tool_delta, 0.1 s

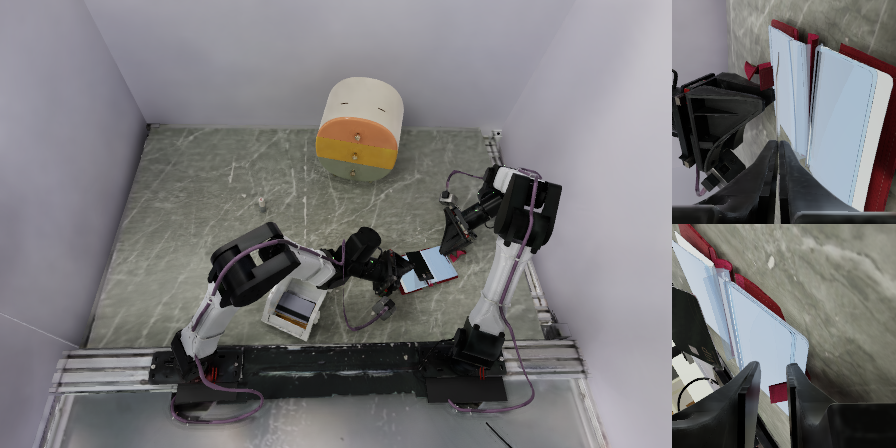R 333 917 476, -75 61 -27, 57 80 19, 18. L 226 884 403, 92 38 -8, -39 91 -14, 0. Camera 938, 4 86 51, 100 -4 0

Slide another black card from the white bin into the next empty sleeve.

R500500500500500500501 L498513503497499498499
